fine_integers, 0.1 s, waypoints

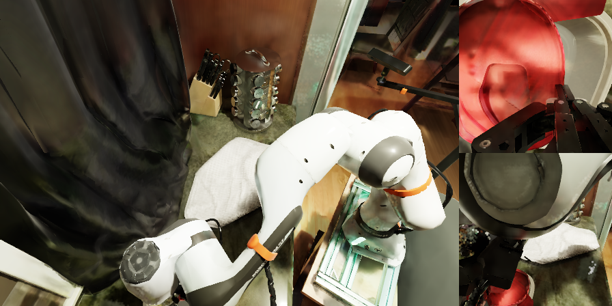R 398 571 106, 0 0 -100, -61 79 -1, 2. Camera 207 598 880, 35 -53 -78, -84 -55 0
39794,57103,10586,-10107,29722,-80,231

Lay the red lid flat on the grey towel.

39758,57153,10687,-10187,29702,-57,12
